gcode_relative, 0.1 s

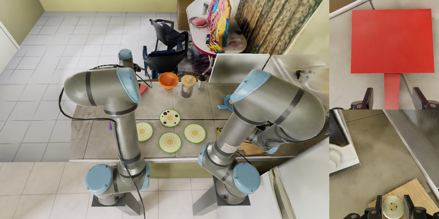R 261 -552 52, -21 -60 -77, -94 34 0, 32. L 610 250 61, 1 0 -100, -40 -92 0, 56. Camera -191 47 997, 57 -2 -82, -1 -100 1

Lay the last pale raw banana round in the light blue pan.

T1 G91 G1 X4.1 Y0.3 Z0.4 A0.3 B0.2 C1.0 S31.7
T2 G91 G1 X0.0 Y0.0 Z0.0 A0.0 B0.0 C0.0 S56.3
